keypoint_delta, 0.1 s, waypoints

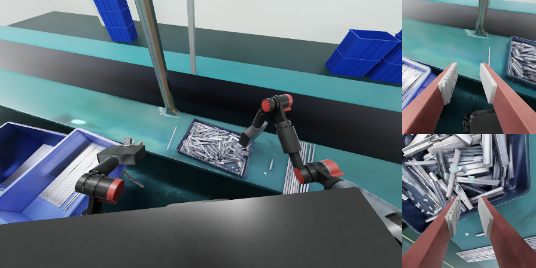R 251 654 391, -1 100 0, 76 1 65, 23. L -303 552 335, 1 61 79, 100 -1 -1, 30. Base. Head -6 54. Camera 743, 0 81 58, 100 0 0

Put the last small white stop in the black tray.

R526475470498499494501499504 L500501500495498501504498501 B500500499 E500500
